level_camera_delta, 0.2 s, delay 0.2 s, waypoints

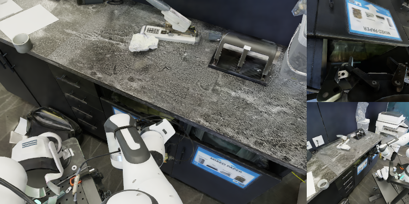R -9 851 506, -1 63 78, -99 -13 9, 87. Camera 757, 0 81 58, 100 0 0

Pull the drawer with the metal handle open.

R456434458483480488481
